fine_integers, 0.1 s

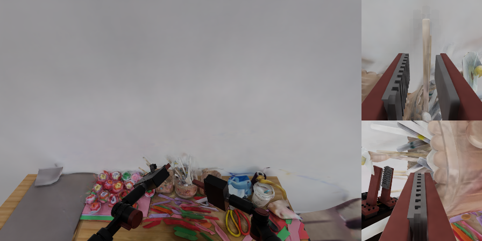R 566 -62 108, 61 76 -24, -16 -19 -97, 0. L 630 75 144, 82 -50 -27, -20 -70 69, 18. Base. Camera 103 -1 829, 79 0 -61, -1 -100 -1
56633,-6244,10843,-17391,6135,-4733,0,62982,7520,14360,20225,2516,12147,1761,0,0,0

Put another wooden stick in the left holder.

56330,-6178,10550,-17500,6245,-4705,0,64381,6615,13888,20225,2516,12147,1908,-1,1,-1
